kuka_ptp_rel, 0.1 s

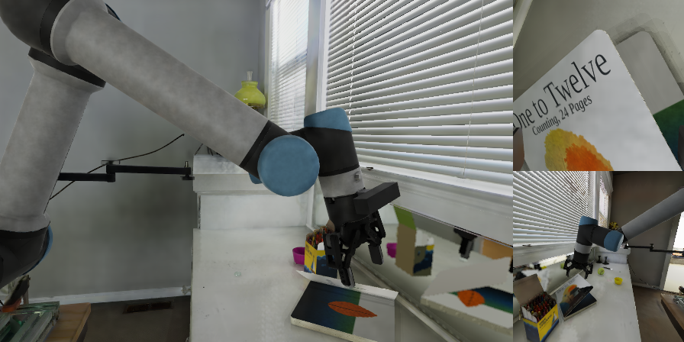R joints -194 -66 98 -138 -92 55, 681 -36 109, 27 -10 -96, -90 -37 -22, 85. Camera 347 -496 354, 26 96 -12, 97 -26 2

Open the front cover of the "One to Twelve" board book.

PTP_REL {A1 0.42, A2 -0.06, A3 -0.74, A4 0.96, A5 -0.02, A6 -2.22}
